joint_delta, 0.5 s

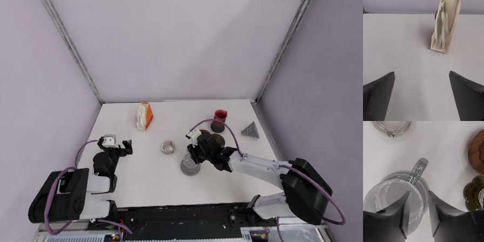R joints 42 81 43 -6 2 3, 269 -62 85, 57 47 -67, 63 -78 -1, 27. L joints 4 81 6 73 6 -1, 341 315 113, 100 -2 -4, -2 -100 3, 86. Camera -118 1 808, 65 0 -76, -2 -100 -1

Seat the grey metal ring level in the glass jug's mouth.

R493526665330491515501
